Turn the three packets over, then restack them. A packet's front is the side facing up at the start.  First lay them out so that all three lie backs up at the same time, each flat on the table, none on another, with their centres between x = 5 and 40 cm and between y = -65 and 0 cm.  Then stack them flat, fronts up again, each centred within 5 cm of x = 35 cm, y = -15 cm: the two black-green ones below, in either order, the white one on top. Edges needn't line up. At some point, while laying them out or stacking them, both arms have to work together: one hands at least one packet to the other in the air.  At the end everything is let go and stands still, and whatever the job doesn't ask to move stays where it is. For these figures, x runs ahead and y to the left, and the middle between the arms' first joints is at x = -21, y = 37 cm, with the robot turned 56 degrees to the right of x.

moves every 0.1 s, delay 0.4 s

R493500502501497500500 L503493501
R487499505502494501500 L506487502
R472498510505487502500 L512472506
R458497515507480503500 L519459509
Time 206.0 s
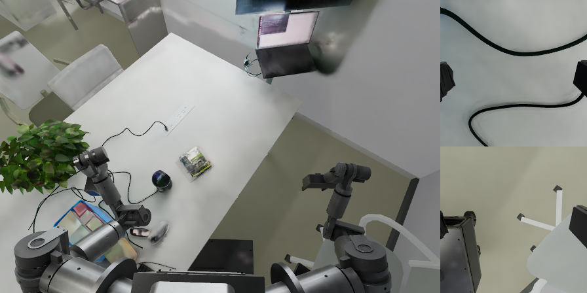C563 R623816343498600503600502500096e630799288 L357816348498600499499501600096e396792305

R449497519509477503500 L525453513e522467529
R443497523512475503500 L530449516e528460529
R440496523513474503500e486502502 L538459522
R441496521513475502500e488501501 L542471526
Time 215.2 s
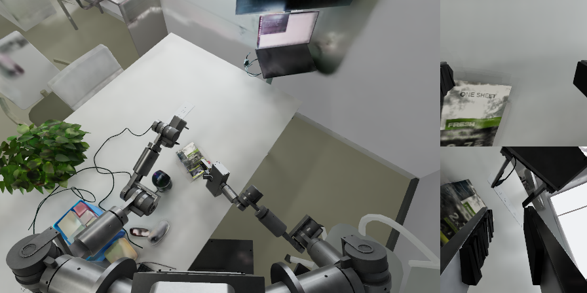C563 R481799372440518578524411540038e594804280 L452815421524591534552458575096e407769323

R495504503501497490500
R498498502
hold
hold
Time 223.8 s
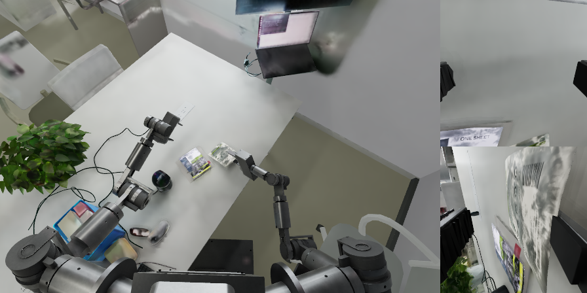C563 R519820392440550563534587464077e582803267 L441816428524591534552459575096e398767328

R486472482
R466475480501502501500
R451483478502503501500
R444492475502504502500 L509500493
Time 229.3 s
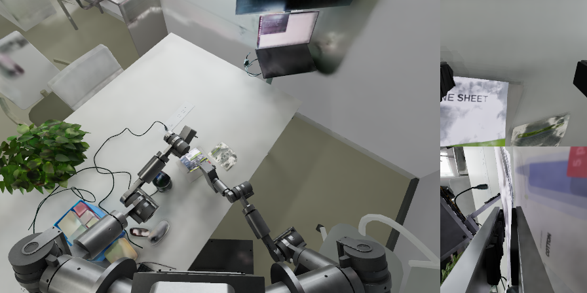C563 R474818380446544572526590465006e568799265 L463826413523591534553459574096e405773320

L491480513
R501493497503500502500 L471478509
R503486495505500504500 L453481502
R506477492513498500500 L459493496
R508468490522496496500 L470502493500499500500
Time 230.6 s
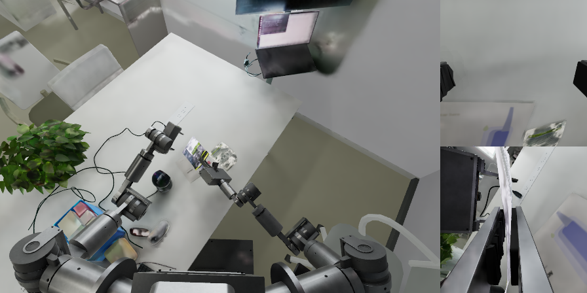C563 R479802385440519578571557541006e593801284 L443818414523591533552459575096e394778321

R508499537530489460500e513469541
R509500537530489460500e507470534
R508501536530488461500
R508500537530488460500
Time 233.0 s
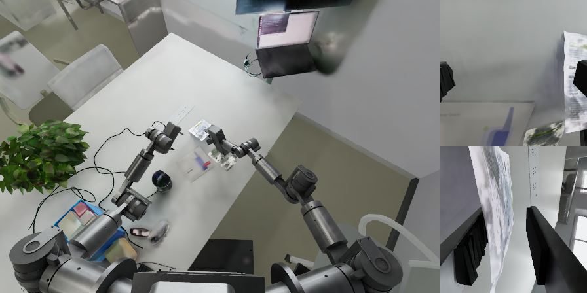C563 R483818429444550566467413538030e584768323 L443818414523591533552459575096e394778321

R509501487500500500514
R514495479500500500507e526525487
R508481467e523529480
R499469454
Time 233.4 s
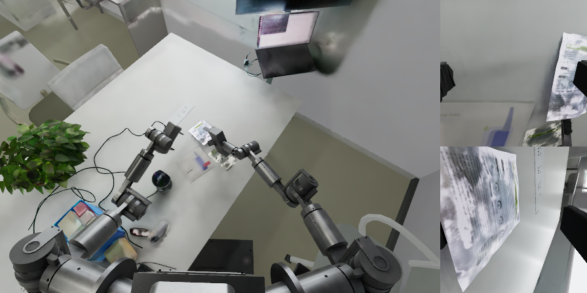C563 R485821428444550566467413538089e586774319 L443818414523591533552459575096e394778321

R494478444502501501500
R491493437502502502500
R490502433502502502500 L508500499
R489506433502502502500 L516500499
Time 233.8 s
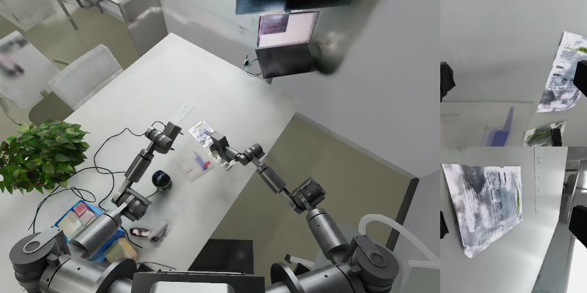C563 R487812413444550566467414538096e593784312 L443818414523591533552459575096e394778321

R489507439501502502500 L531500499
R490505445501501502500 L543500498
R494504462 L534499497
R496503477501501501500 L523499498
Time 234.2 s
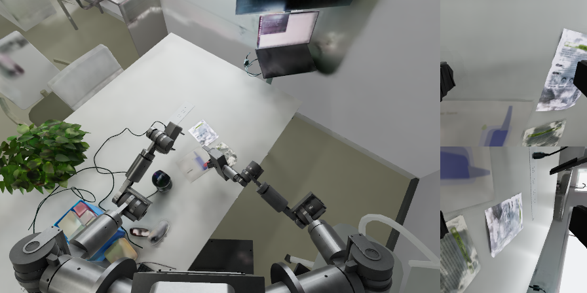C563 R484811385445546570471411536096e596796297 L446818414523591533552459575096e397776321

R498501490 L511500499
R499501497 L502500500
hold
hold
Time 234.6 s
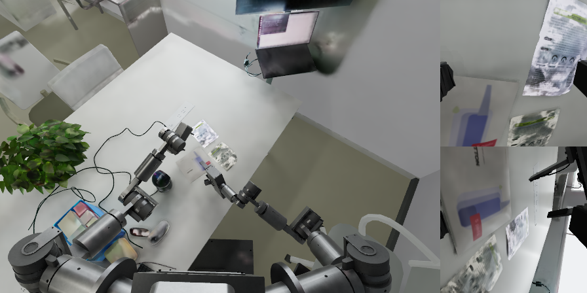C563 R482812369446544572473410534096e595802285 L460818413523591533552459575096e404773321

hold
R499501500 L501505499
R499501501 L501511497499500500500
R498503502 L501515496498501501500
R496505503 L501516496498501502500
R495506504 L501512498
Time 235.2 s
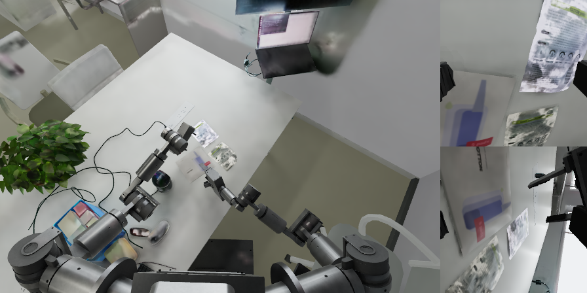C563 R482813368446543572474410534096e594803283 L461818413523591534552459575096e405772321

R495507504 L501508499
R496507504 L500507499
R496507505 L500507499
R495507505 L500506500
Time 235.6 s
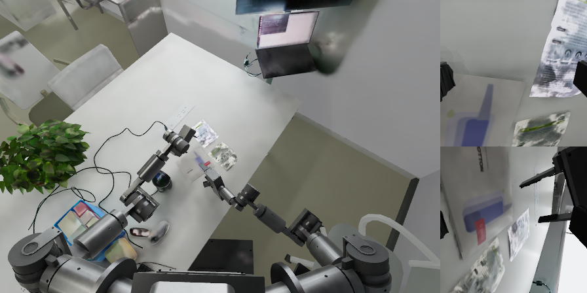C563 R480815369446543572474410534096e594803283 L462824412522592531553462575096e405772320

R495506504 L500504500e496499503
R495506504 L500504500e495499503
R496505503500501500500 L499504500
R498504502 L500504499
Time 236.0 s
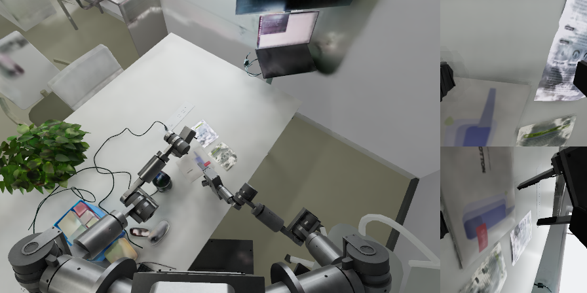C563 R478818371446543572474410534096e592802284 L462827412522592531553462575096e405773320

R498502501 L500504500
L499503500
L500502499
L500502499
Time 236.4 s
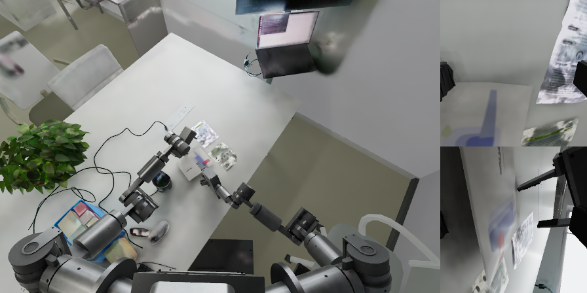C563 R477820372446543572474410535096e590802284 L462828412522592531554462575096e404773320

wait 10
R496500506
R492500512
R491500512
R492500511
R495499506500500500460
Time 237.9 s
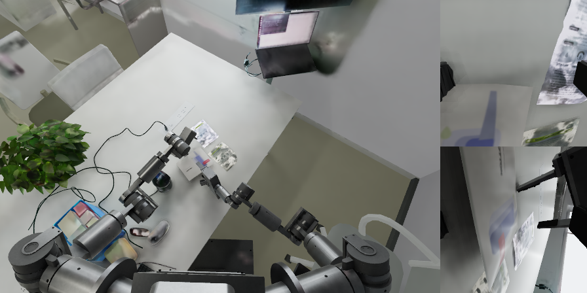C563 R476820374447543572474410535096e589801285 L462829412522592531553462575096e404773320

R499499501500500500460 L499500499
R500500500500500500460
R500500500500500500460 L500500500
R500500500500500500465
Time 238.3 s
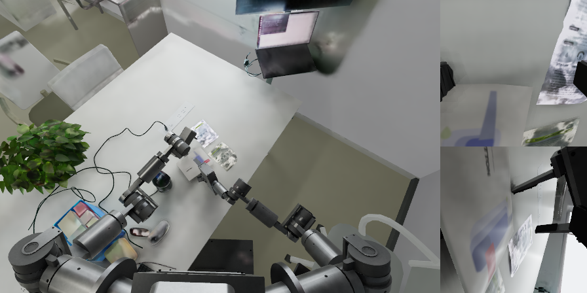C563 R473820378447543572474410535071e586799287 L462829412522592531553462575096e404773320

R500500500500500500479 L500500499
R500500500500500500495 L500499499e496498504
Le496498504
hold
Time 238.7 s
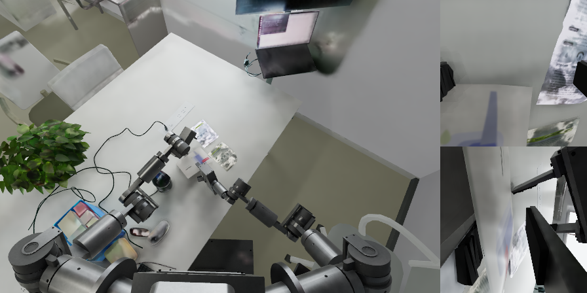C563 R473820378447543572474410535009e586799288 L462828412522592531554462575096e403773321

hold
R500500500500500500506
hold
hold
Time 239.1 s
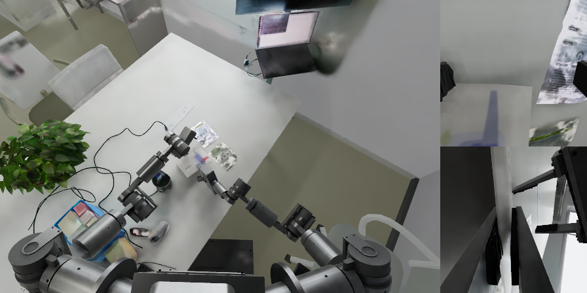C563 R473820378447543572474410535006e586799288 L462828412522592531554462575096e403773321

hold
L497493504
L494487508
R502494498502500502500 L492472519
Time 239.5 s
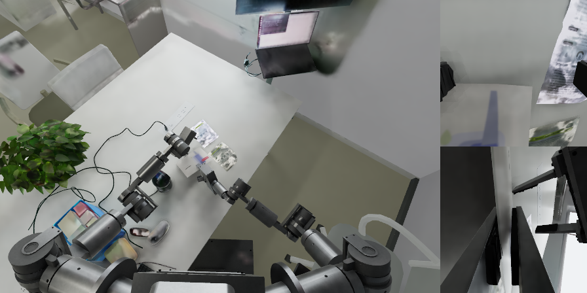C563 R473820378447543572474410535006e586799287 L462828412522592531554462575096e403772322

R503487496504500503507 L490459528
R506473493504503512500 L498451540501500499500
R507459490504505522500 L507449549502500498500
R509462489494508532500 L510468551514499491500
R509466490484510540500 L510488550524497484500
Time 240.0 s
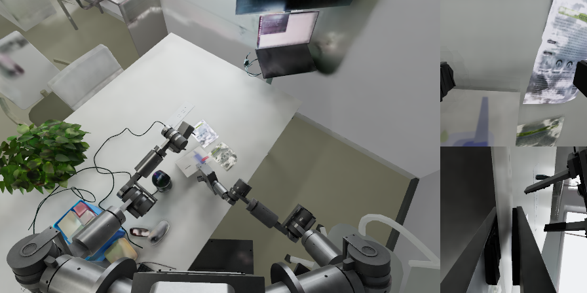C563 R473817377445540574476408532007e587801284 L458817419522593531554462576096e403764327

R508482491476509540500 L506516541528496480500
R508498491471508540500 L506527537532496478500
R507501492469508540500 L502527521521498485500
R507502492468507539500e491501475 L500520509510499492500
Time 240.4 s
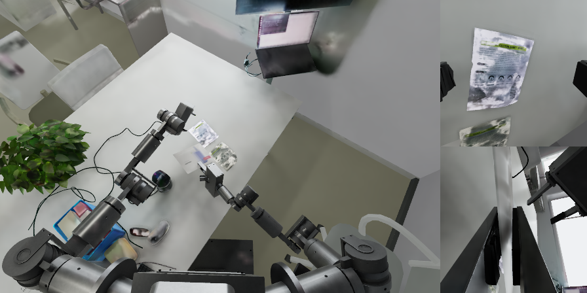C563 R477799373441519579525412540007e587805271 L462802442533580550545440566096e402757332

R507501493468508539500e490499476 L501507506506499496500e504507493
R507501493468508539500 L500504500
R507501492468508538500
R507502492467508538500
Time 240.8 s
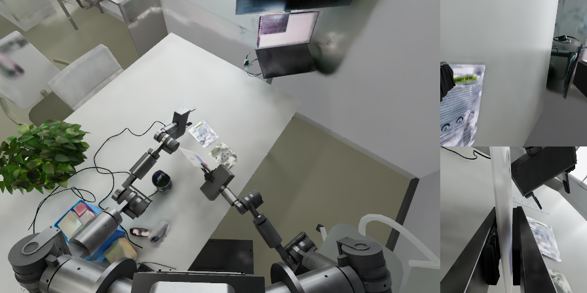C563 R480798369438520576573479565007e581806255 L464810454546547575525412540096e395774323

R507501492467509538500
R507501493467509537500
R506503493466509536500e475486479
R505504494466510534500e475484483
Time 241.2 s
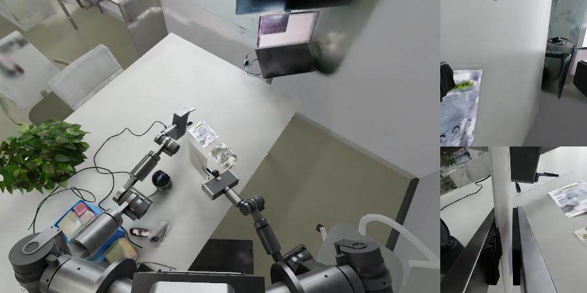C563 R483799366435521573570555546007e574803244 L464811454546547575524412540096e396775322

R497523503465511518500
R489542511463509503500
R490530510476506500500e478485525
R495520507491503499500e503503518
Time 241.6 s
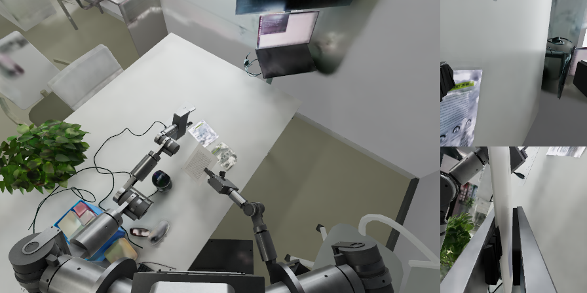C563 R485803364435529570536593495007e561796238 L464811454546547575524412540096e396776322

R499515503497501499500
R500508501
R500504500e511508505
Re509508505
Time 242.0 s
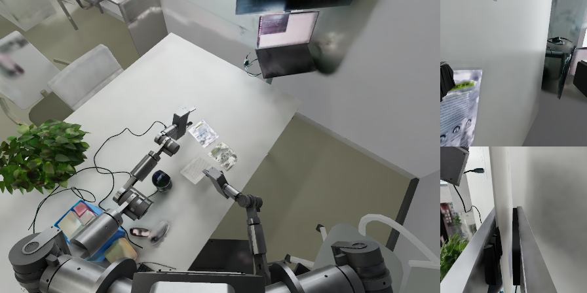C563 R482815367440549563534587465007e551790241 L464811454546547575524412540096e396776322

hold
hold
hold
R500500499500500500514
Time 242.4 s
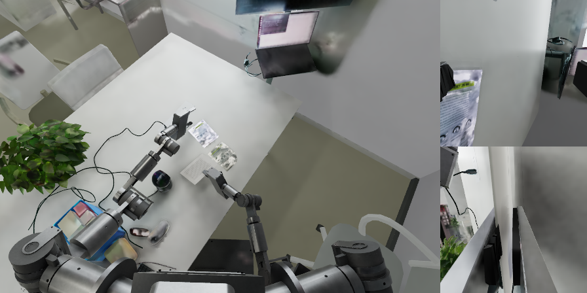C563 R482817367440550563534587464007e554792243 L464811454546547575524412540096e396776322

R501501499
R502503499500500500514e516512507
R502504498500500500509e522516508
R503506497500499499532
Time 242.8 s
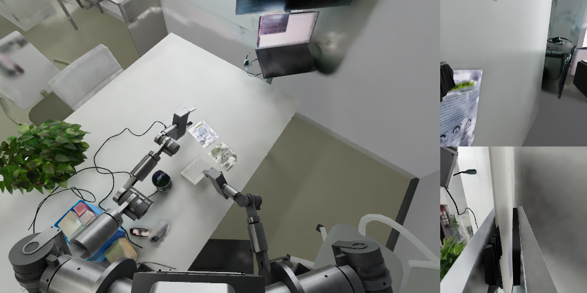C563 R482817367440550563534587464019e556793244 L464811454546547575524412540096e396776322

R503506497500500499530
R504506497500500500537e517511503
R504507495500500500530e522513506
R511501492501500499513
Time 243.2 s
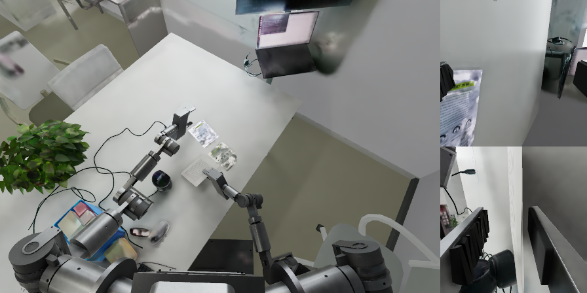C563 R483819366440550563534587464053e561797245 L464811454546547575524412540096e396776322

R516493488500500500506
R514480514
R509469541e505499549
R507477559502501501500e511498562
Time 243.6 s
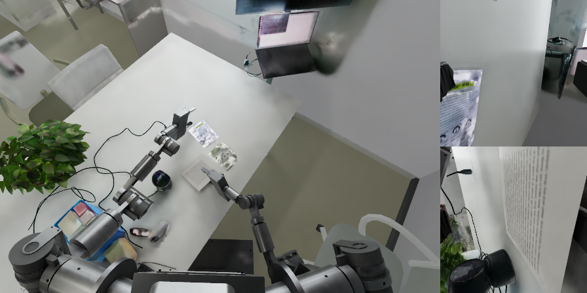C563 R486820364440550563534587464095e566800248 L464811454546547575524412540096e396776322

R508492567503502501500
R508500568502502501500
R508502569503502502500
R508502563502502502500
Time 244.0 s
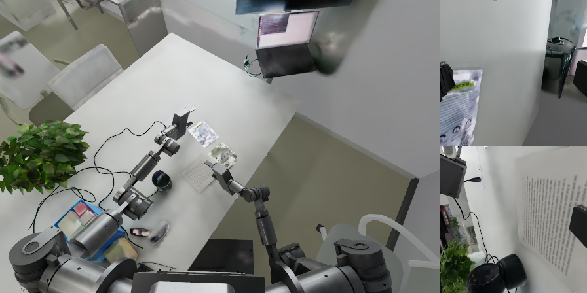C563 R490811378440549563534587464096e568799260 L464811454546547575524412540096e396776322

R507502556502502501500
R505501537
R503501521
R501500510
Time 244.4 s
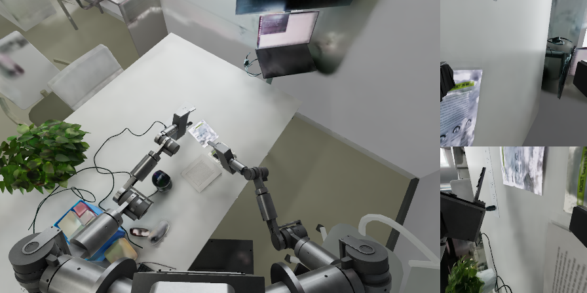C563 R492812406441545567530589466096e571794282 L464811454546547575524412540096e396776322

R501499503
hold
hold
hold
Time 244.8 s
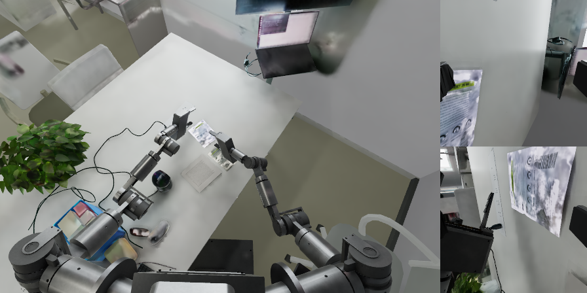C563 R493812418441544568529590467096e573789293 L464811454546547575524412540096e396776322

hold
R500501500 L501506500
R499502501 L501511500
R498504503500501501500 L501513500500501500500
R497505505 L501514501
R496506505 L501511501
R496506506 L501508500500501500500
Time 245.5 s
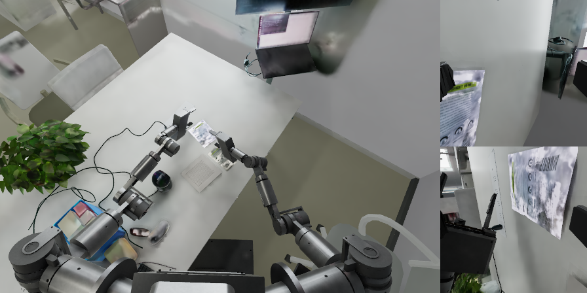C563 R493813418441544568529590467096e573788294 L464814454547547575525412540096e397775322

R496506507 L500506500
R496507507500501499500 L499506501
R496507507 L500505500
R495506506 L501503500
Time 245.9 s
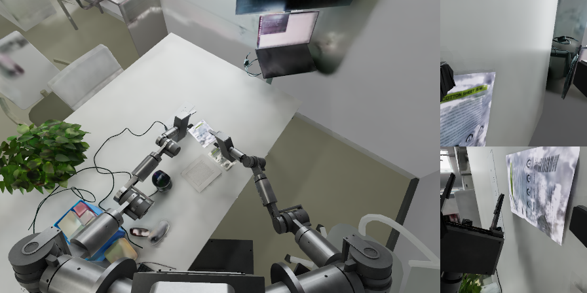C563 R492815420442544568528590467096e572787295 L465819454548547574525412539096e397774322

R496505506 L500503500
R497505505 L500503500
R498504503 L500504500
R499502502 L500504500
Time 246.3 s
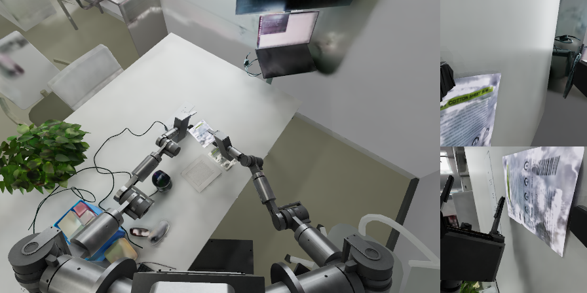C563 R490819423443544569529590466096e571784299 L464821454548547574525412539096e398774323

L500503500
L500502499
hold
hold
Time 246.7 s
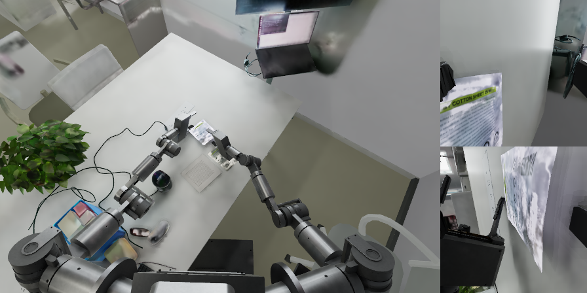C563 R489820425443544569529590466096e571783300 L465821455548546575525411539095e398774323

hold
hold
hold
hold
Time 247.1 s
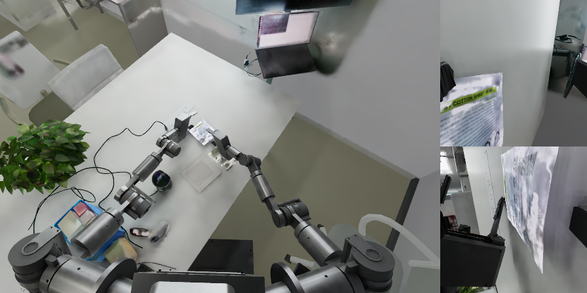C563 R489820425443544569529590466096e571781302 L465821455548546575525411539095e398773323

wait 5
R496500505
R491500511
R490499512
R491499511
R495499506500501500460 L499501500
R498499501500501501460
R499500499500500501460 L499500499
R500500499500500500460 L500500499
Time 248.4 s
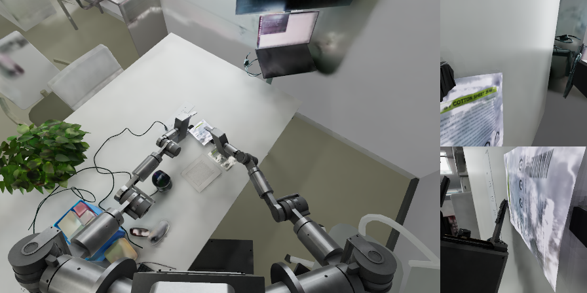C563 R485820429443544569529590466096e570777306 L465821455548546575525411539095e398774323

R500500500500500500465 L500500500
R500500500500500500479
L500499500
hold
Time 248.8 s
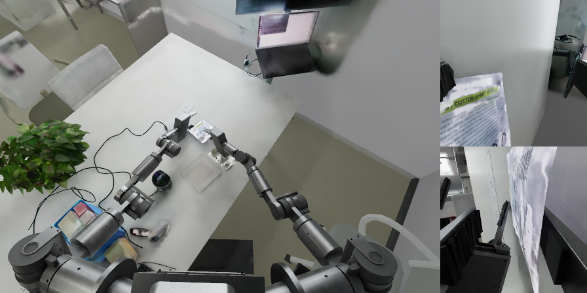C563 R485820430443544570528590466027e569775307 L465821454548546575525411539095e398774323

hold
hold
R500500500500500500506
hold
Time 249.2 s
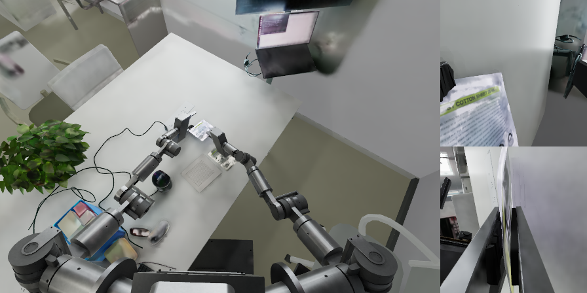C563 R485820430443544570528590467006e569775307 L465821454548547574525412539095e398773323

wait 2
L497493504
L494487507
R501493498502500502500 L492470510
R503486496505500504500 L491456512
R506477493514497501500 L503442498
R508469490522495497500 L516434482
R505473488529492485500 L521432477
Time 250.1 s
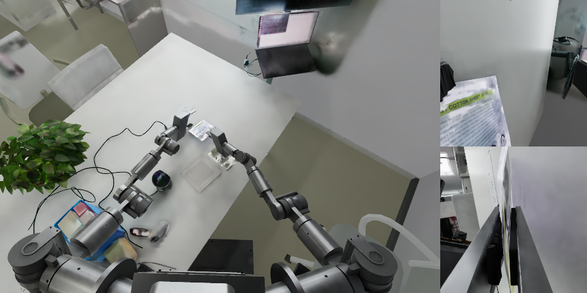C563 R485818430442542570527591468005e570778305 L462815457548547574525412540095e396773324

R500479489534489474500 L521433477
R493489490533489467500 L525441472498502501500e523488499
R487500490531490461500 L530449467496503503500e528482500
R485500491530491460500 L534471464493504506500
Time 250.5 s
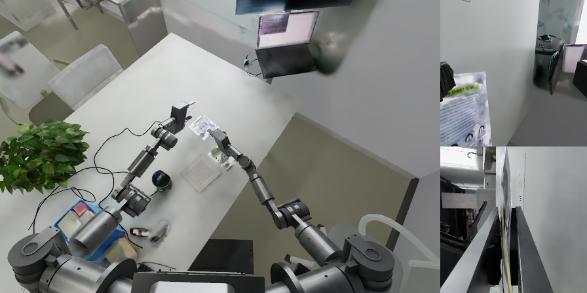C563 R487806426439523576536593501006e575786300 L467788452547547574525412540096e397772325

R485500492531491460500 L535489460490506508500
R484500492530490461500 L526495472492505505500
R485499492530490460500 L516497483495503504500
R485499492530490461500 L507498492498501502500
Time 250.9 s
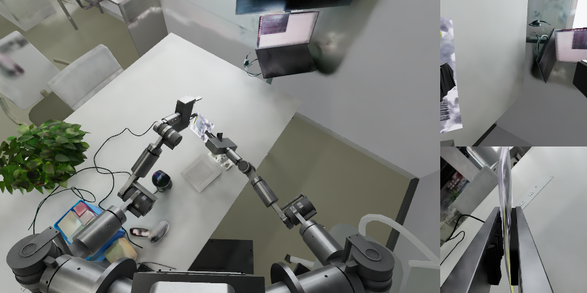C563 R483804422438519576573548548006e581789301 L479769438547556568532417546096e405766325

R484499492530490462500 L502498499
R484499492530489460500 Le492499505
R484499492530489460500 Le491499506
R484500493529489461500
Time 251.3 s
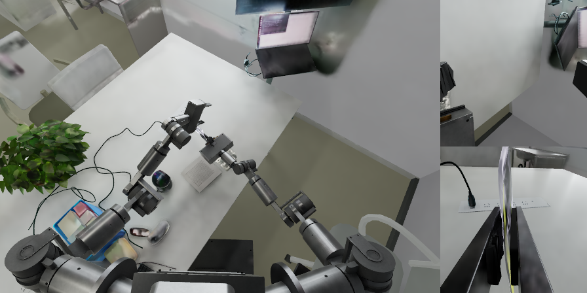C563 R476804418438520576571473565006e581787303 L487768429547564561539423551096e411760326

R484501492528488461500
R484513502513487462500
R484526513498489461500e471447536
R490515515498494475500e464462514
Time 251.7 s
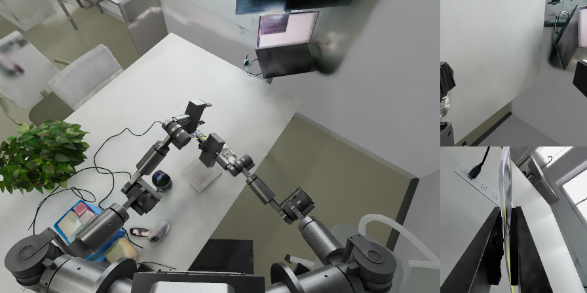C563 R468805414438523575516410541006e578780309 L487768429547564561538423551096e410760327

R492516505497498490500 Le492499505
R496513501498499496500 Le491499506
R498506500
R500503500
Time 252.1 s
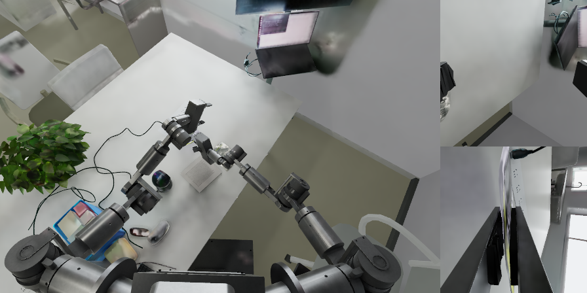C563 R463814417445548568470412538005e572770316 L487768429547564561539423551096e409760327

Re497503495
Re497503495
hold
hold
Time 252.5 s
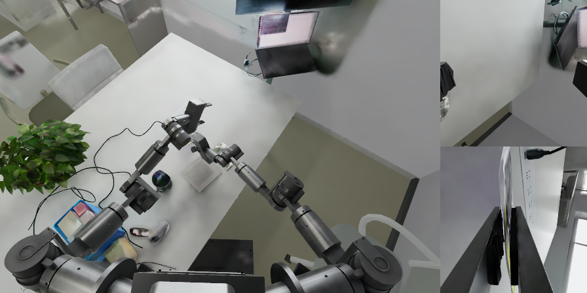C563 R463817417445550567468413539006e567767315 L487768429547564561538423551096e408760328

hold
hold
R500501500500500500514
R501502499
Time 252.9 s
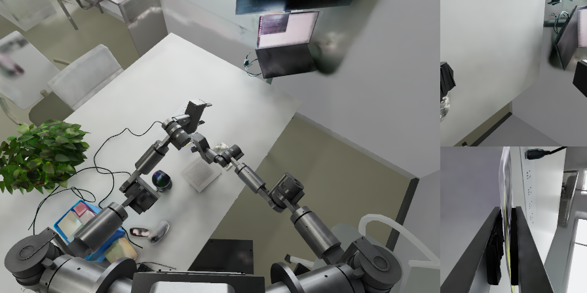C563 R463817417445550567468414539006e566768315 L487768429547564561539423551096e408760328

R501503498500500500513
R502504498500500500509
R503505498500500500530
R503506497500500500528
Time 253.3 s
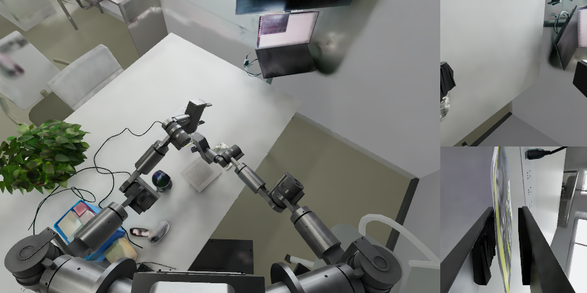C563 R463817417445550567468413539023e567768314 L487768429547564561539423551096e408760328

R503506497500500500535 Le494499504
R503506497500500500528e500508493 Le493499504
R508503491500500500518e510517490
R512500484499500501512
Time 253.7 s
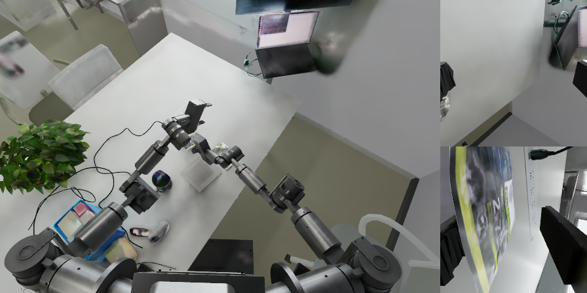C563 R464819416445550567468413538056e568770313 L487768429547564561539423551096e407759328

R526486480
R537474477
R547480476 L502508498
R553485474502499501500 L504515497
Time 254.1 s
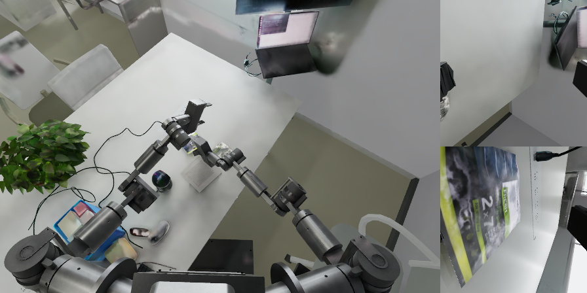C563 R467820412445550567468413538096e575777311 L487768429547564561538423551096e406759329

R556495473502498501500 L509533493
R558504473502498501500 L513548490
R560506471502498502500 L516561487
R560506470502498501500 L517569485
